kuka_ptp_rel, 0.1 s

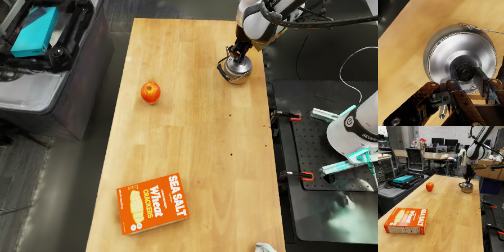R joints -20 11 -17 -144 8 155 1, 368 -289 99, 0 0 -100, 70 71 0, 24. Camera 517 366 809, 3 -44 -90, -100 -6 0

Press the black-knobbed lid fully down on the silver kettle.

PTP_REL {A1 -0.02, A2 -0.03, A3 0.00, A4 -0.06, A5 0.01, A6 0.04, A7 -0.04}
GRIP(0.3)
